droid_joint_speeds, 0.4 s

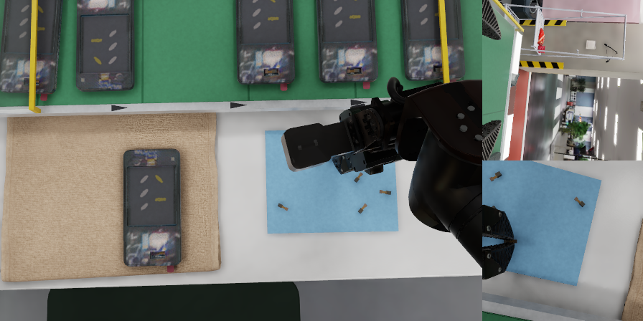R joints -79 -60 104 -86 -9 9 57, 444 -329 19, -3 17 -98, 97 23 0, 4. L joints 21 19 8 -112 25 -2 5, 497 362 165, 100 9 -4, 9 -99 8, 95. Camera 341 -201 840, 12 2 -99, -2 -100 -3

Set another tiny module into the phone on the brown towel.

[-0.05, -0.07, -0.02, -0.21, -0.05, 0.14, 0.03, 1.00, 0.00, 0.00, 0.00, 0.00, 0.00, 0.00, 0.00, 0.00]
